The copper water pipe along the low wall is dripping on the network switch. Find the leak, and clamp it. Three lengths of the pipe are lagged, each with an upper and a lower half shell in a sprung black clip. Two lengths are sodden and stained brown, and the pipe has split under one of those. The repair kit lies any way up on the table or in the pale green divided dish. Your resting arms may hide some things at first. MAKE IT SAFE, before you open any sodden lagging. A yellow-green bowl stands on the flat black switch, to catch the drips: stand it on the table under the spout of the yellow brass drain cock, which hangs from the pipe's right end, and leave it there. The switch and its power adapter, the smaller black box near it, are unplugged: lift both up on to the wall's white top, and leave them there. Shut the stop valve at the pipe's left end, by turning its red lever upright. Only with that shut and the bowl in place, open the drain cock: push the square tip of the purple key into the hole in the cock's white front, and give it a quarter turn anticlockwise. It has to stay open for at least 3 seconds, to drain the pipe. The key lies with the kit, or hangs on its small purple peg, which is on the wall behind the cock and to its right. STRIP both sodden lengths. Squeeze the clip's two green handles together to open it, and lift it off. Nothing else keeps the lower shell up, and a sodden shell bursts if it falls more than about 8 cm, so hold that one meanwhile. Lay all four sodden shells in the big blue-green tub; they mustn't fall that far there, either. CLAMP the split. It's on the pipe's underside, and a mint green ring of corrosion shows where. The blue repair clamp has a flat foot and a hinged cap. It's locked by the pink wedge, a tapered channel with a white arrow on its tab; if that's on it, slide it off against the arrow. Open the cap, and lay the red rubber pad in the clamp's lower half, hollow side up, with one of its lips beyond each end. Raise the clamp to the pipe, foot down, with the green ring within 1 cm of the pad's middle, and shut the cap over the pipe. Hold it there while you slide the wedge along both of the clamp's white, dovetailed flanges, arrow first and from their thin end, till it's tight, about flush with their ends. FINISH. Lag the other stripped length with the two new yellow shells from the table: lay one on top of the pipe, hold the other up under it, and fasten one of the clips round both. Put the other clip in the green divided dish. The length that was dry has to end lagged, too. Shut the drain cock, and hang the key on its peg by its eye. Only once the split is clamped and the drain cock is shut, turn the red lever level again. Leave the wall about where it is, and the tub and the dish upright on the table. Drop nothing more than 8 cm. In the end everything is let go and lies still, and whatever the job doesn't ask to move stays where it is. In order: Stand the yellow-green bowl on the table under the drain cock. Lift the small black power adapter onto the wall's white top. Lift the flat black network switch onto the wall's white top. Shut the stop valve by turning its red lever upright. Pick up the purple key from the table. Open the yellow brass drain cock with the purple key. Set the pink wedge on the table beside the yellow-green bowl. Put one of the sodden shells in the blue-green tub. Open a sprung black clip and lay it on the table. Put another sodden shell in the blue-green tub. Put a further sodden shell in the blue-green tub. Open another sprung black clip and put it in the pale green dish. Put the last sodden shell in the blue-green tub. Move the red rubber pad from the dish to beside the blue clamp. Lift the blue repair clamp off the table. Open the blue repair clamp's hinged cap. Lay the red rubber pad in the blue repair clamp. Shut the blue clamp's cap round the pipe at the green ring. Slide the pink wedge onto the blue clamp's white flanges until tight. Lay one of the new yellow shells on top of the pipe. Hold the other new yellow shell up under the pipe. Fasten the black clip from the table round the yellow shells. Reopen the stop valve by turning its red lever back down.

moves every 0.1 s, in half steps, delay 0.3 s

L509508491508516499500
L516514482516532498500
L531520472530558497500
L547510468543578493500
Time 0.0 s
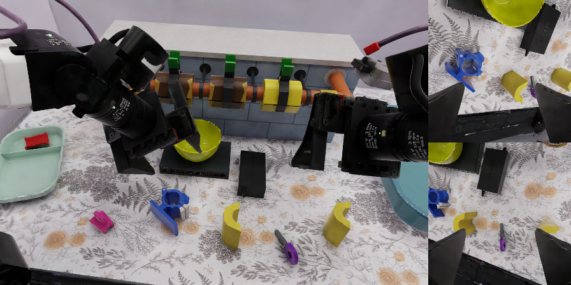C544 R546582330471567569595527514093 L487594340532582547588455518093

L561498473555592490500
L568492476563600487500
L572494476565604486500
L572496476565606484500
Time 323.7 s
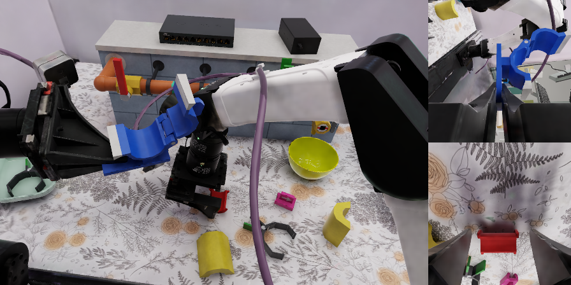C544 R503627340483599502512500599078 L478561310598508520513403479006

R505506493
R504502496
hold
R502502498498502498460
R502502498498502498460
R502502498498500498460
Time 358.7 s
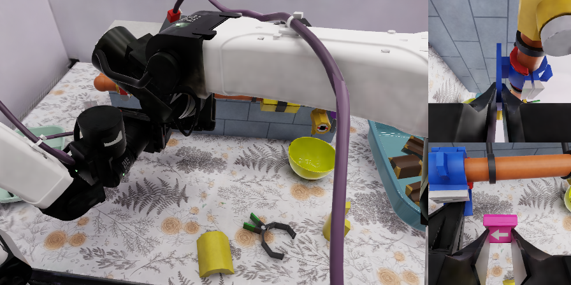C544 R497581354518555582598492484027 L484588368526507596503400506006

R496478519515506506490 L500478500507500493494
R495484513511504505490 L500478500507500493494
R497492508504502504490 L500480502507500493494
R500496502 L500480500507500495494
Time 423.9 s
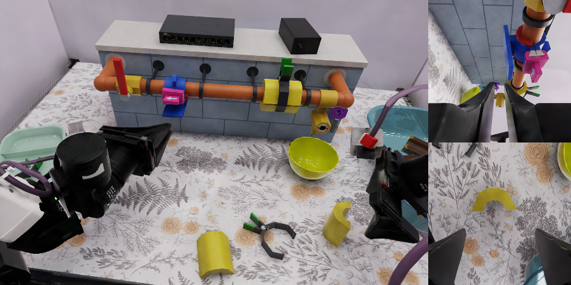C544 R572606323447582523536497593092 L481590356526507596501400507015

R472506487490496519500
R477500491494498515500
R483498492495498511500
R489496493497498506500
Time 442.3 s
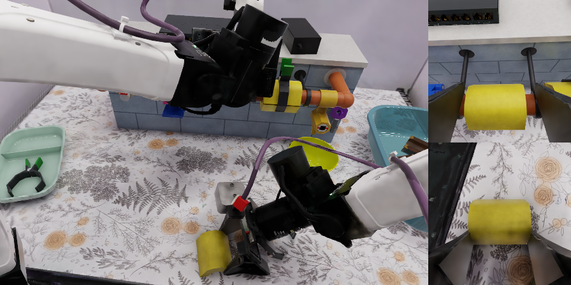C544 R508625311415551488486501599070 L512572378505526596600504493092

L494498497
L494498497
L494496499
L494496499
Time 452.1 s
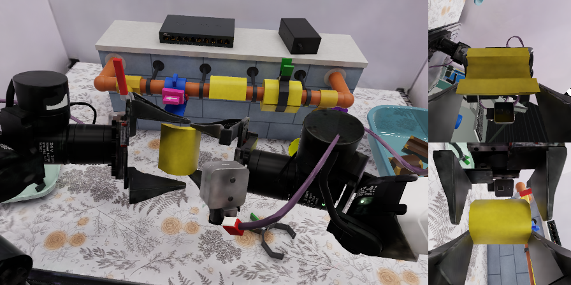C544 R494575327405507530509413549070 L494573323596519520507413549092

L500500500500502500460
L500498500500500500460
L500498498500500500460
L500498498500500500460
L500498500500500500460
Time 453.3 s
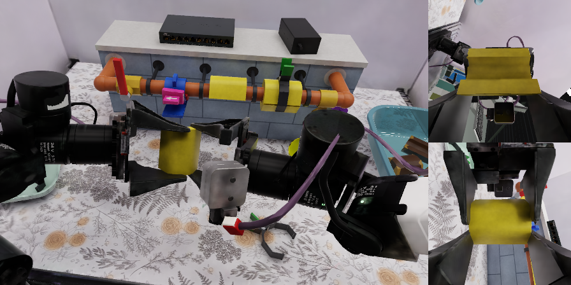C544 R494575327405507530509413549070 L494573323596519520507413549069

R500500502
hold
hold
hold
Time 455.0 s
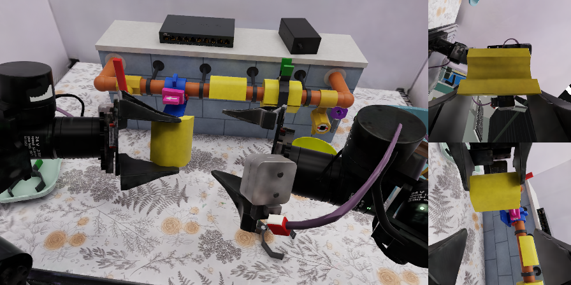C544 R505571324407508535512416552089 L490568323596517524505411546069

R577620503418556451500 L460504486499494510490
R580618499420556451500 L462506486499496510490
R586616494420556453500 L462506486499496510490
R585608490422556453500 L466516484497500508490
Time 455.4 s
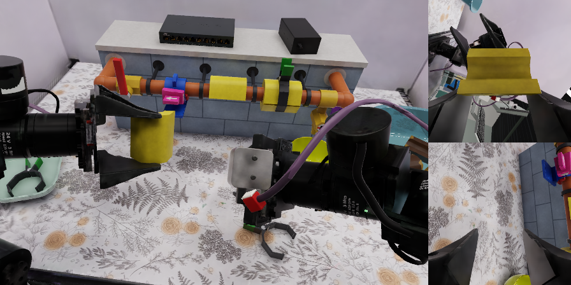C544 R513588325421542544510437577060 L484566322593520530505410544069

R583600488424554454500 L470526483495502509490
R567584484428550454500 L482526482495504507490
R552572482432546451500 L490516485496506504490
R530554476438540449500 L498506486500506502490
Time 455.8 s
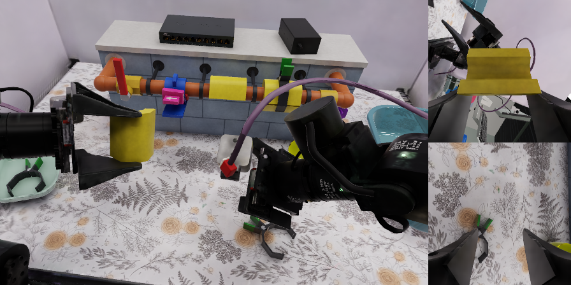C544 R522602326444572541521465591060 L478566321591523535506410543069

R517542474441536446500 L499500492
R511534473445534444500
R510528469445532440500
R510524469451528445500
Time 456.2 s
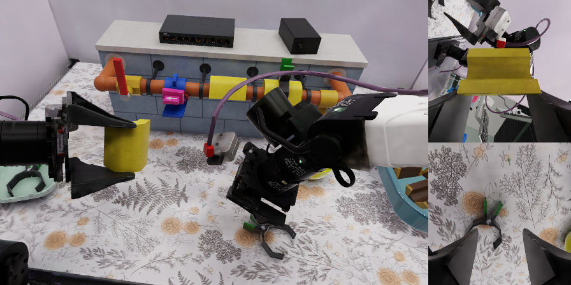C544 R525611327468591525535487593060 L477569319591526533509411545069

R515518470456526451500
R526510467470518463500
R530502466479512472500
R532498466486506480500
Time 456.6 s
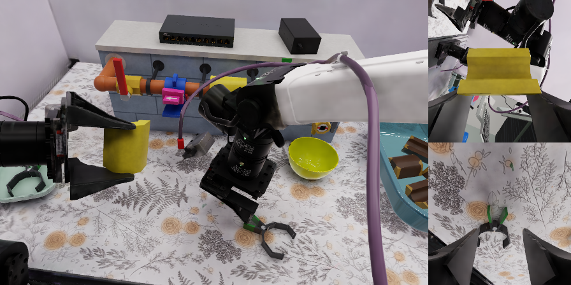C544 R521615329488599509546498589060 L476569319591526532510411544069

R527496473488502483500
R522498477490500487500
R518498482493500489500
R518500482493500489500
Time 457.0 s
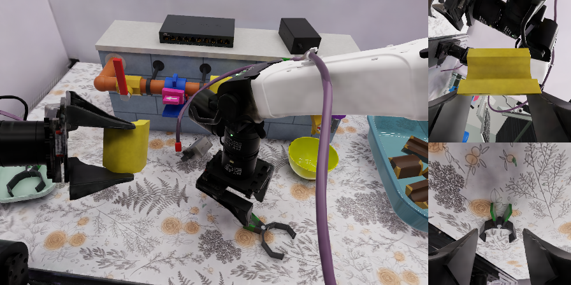C544 R522617328499600499552501585060 L476568319591525532510410543069

R513502486495500491500
R509502493497500494500
R504502498
hold
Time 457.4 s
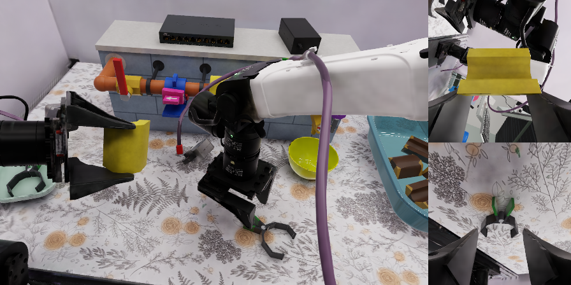C544 R523616326502600497553502585060 L476569319591526532510411544069

hold
hold
R501518506495502494500
R501534510492504487500
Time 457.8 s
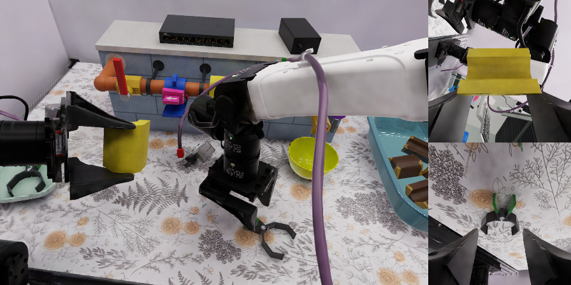C544 R524616325504600496553501585060 L476569319591526532510411544069

R501548512490504481500
R503552508488504479500
R506544503490504481500
R506534501490502483500
R506520499495502489500
R504508498495502493500
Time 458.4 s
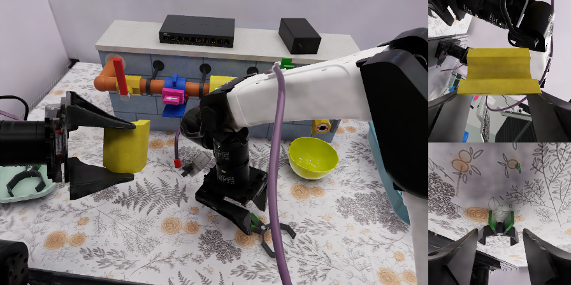C544 R523624327513599490554501584060 L476569319591526532510411544069

R506500495
R504496496
R504498496
R504498496
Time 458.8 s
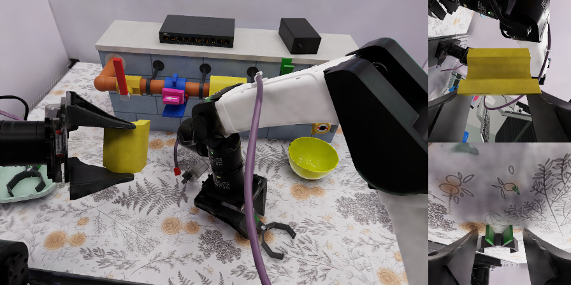C544 R524628327518598487555501584060 L476569319591526532510411544069

R504500498
hold
R502500500500498500460
R500500500500498500460
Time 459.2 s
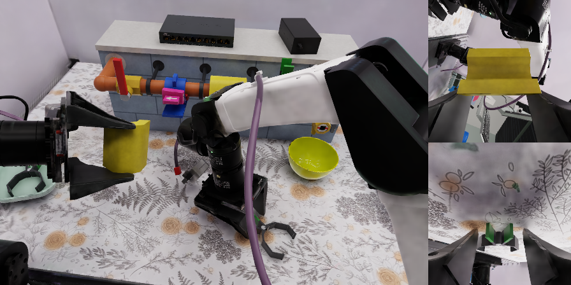C544 R524627327518597487555501583060 L476569319591526532510411544069

R500500500500498500460
R500500500500500500477
R500500500500500500481
R500500500500500500486
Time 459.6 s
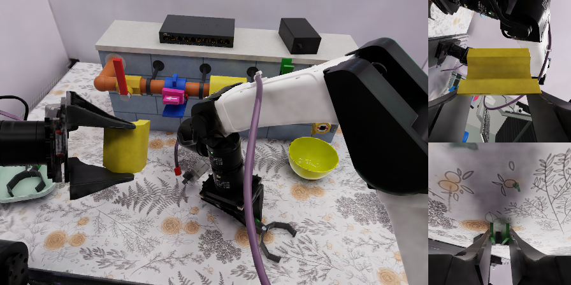C544 R524627327519597486555501583023 L476569319591526532510411544069

R500500500500500500486
R500500500500500500486
hold
hold
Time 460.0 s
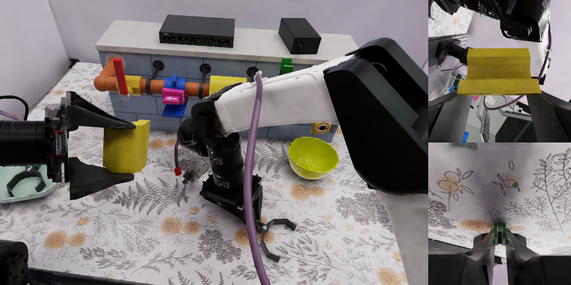C544 R524627327519597486555501583014 L476569319591526532510411544069

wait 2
R505478491505500511490
R512456483511502523490
R516432478518500532490
R512412484523498540490
R502392496528488553490
R502388496531480559490
R507380493531472563490
R504370496534466567490
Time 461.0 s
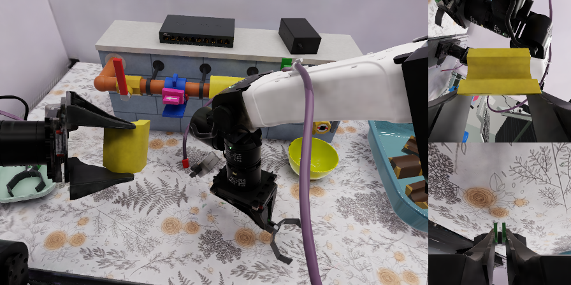C544 R527617323508599494554500584014 L476569319591526532510411544069

R498364498536462568490
R496366498536460568490
R483360512538458568490 L502506504515504506490
R471352528542458570490 L507512507532506512490
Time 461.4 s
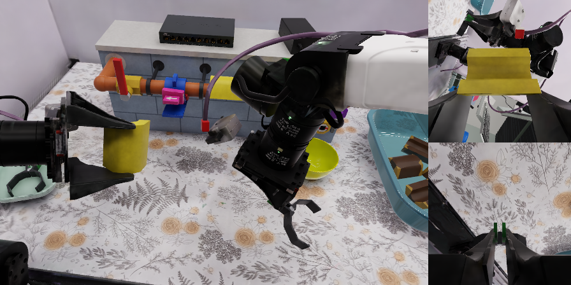C544 R530600321484598508547500588014 L476569319591526532510411544069

R451362550540458564490 L511522509555512524490
R435364568540458564490 L515530506572516530490
R423368579541458562490 L515540504583520537490
R419374584539458562490 L513546507587520538490
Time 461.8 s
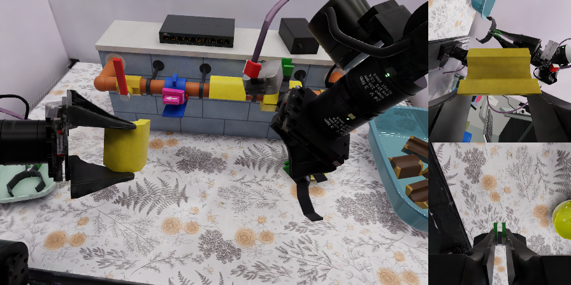C544 R531577323450584521533496594014 L477569320591526533512409539069

R420370588541460562490 L511548509589520540490
R422362588544460563490 L511548511591520540490
R425364587545462561490 L511546511595520539490
R427368585545462559490 L512544513597520539490
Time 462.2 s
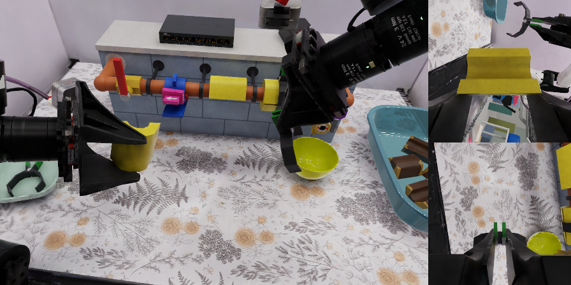C544 R524562333429567522522490597014 L479572319590527533528404504069

R440398575540466550490 L512540515599520541490
R451422568535472542490 L510538517599518541490
R465454560530478535490 L508538521599518541490
R471472560526482529490 L506536521599516539490
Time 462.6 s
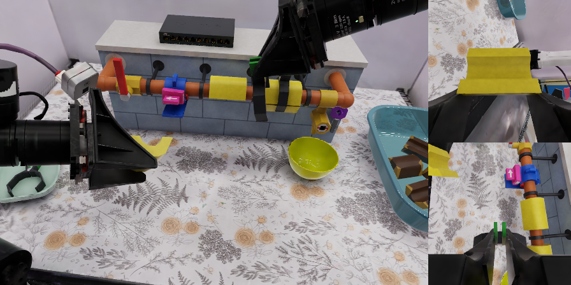C544 R517550345415548521514483598014 L481576319590529534540414467069

R477482563525484525490 L507534523601516539490
R479496565523486522490 L509532523601516539490
R483508560516488518490 L512536533588506534490
R482512552514490515490 L517540544576496528490
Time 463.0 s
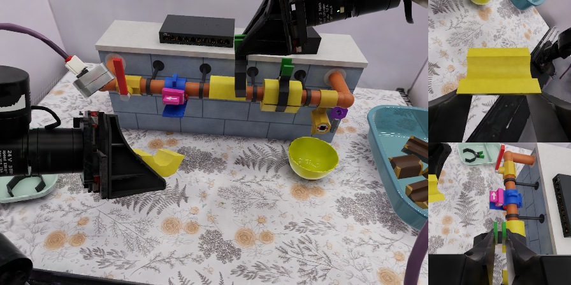C544 R511546356407533516508476597014 L484581319589529535546450427069

R488500532514492513490 L523544560554476516490
R492488517513492511490 L529544573539462508490
R497478506513494511490 L533540579530452499490
R498476502511494511490 L534528583527446489490
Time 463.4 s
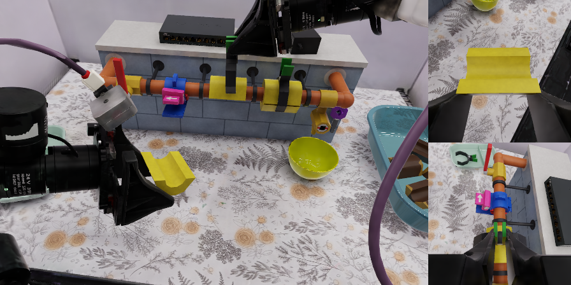C544 R508551364405529515507474596014 L486585320588529538543484411069

R498478502511494511490 L532514583528444483490
R498480502509494509490 L532500583528444477490
R500484500509494507490 L542474586528444467490
R502490500507496505490 L552456585530444460490
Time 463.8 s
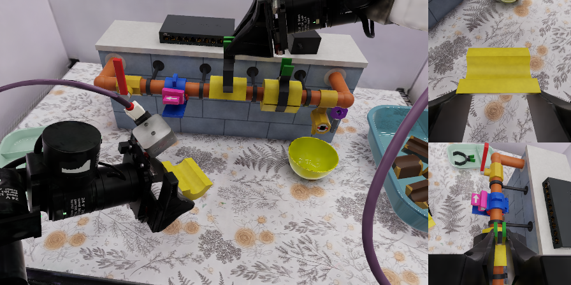C544 R507552366405528515507472596014 L493599328577533554557501418069

R502494500 L554452582529444458490
L556448582529444456490
R500494498 L548446581529444458490
R500494498 L535452576526444463490
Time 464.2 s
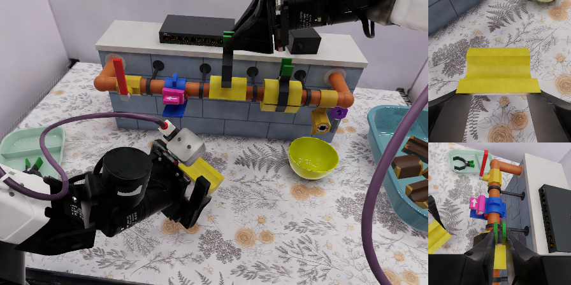C544 R507550366404524513505470595014 L499609339562529573574509433069

R502496498 L523448578527446469490
R502496498 L513448579525446475490
L507452580524446481490
L505458578521446488490
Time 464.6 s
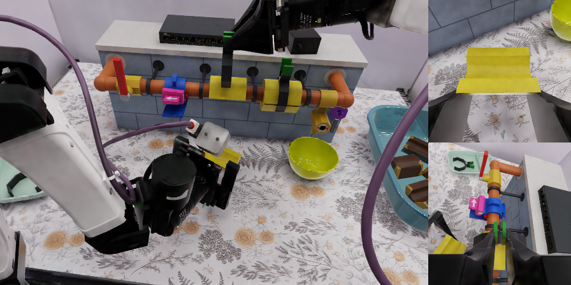C544 R507550367404523513505469595014 L507609350548516586587507451069

L494456569517450494490
L485452558514458498490
L481452542510468503490
L484456534507476505490
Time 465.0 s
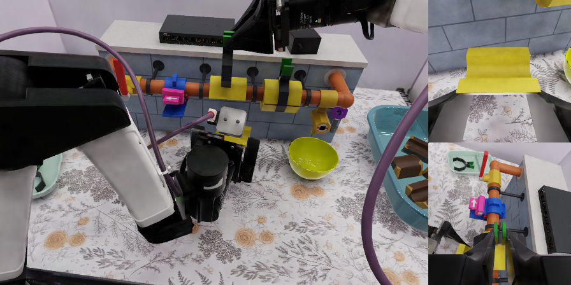C544 R507550367404523513505469595014 L514604362528502596596501472069

L486476522503484508490
L487492510501490508490
L486504502499494510490
L488508499497494508490
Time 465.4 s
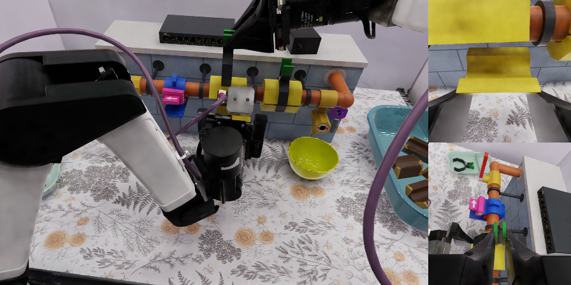C544 R507549366404523513505468595014 L514595371511494599599499489069

L490508499497496508490
L490506499499496506490
L492506499499496506490
L494504499
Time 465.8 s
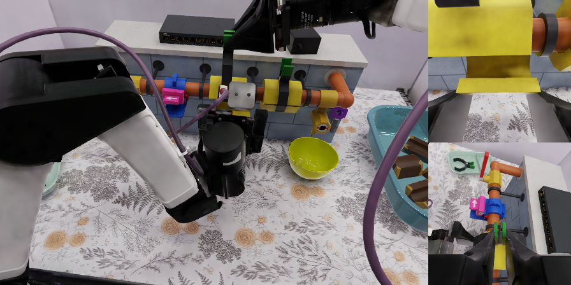C544 R507549366404523513505469595014 L514594372509493599600500491069

L496504498
L498504498
hold
hold
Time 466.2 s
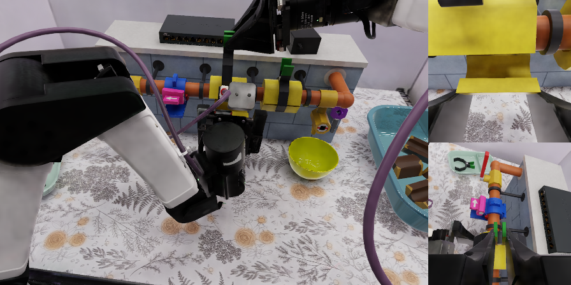C544 R507550366404523513505469595014 L513594372507494600600502493069

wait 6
L488498501496504500490
L474496503494508501490
L483468508497508494490
L502426514504506483490
L517410512508506479490
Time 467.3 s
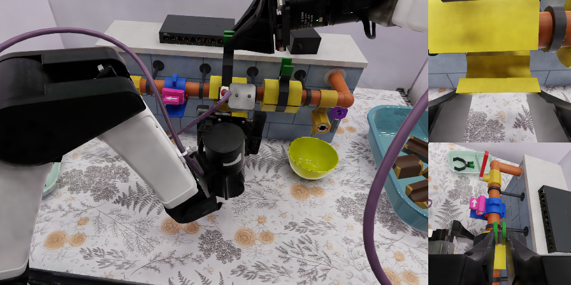C544 R508550366404523513505469595014 L511596371507496600600505493069

L519416506506506483490
R504494496502502504490 L515426504504506485490
R507490493505502506490 L510430503505504487490
R506502501495502507490 L509450505503502490490
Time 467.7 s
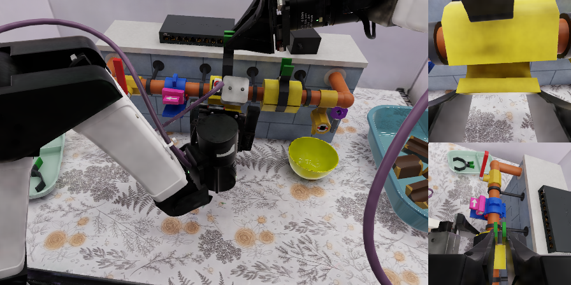C544 R508550366404523513505469595014 L509593373508497600600505492069

R504516514484502504490 L507470505501500492490
R503526522474502503490 L507478505501500492490
R499534524468500504490 L507474505503500490490
R497536523466498504490 L507470505505500489490
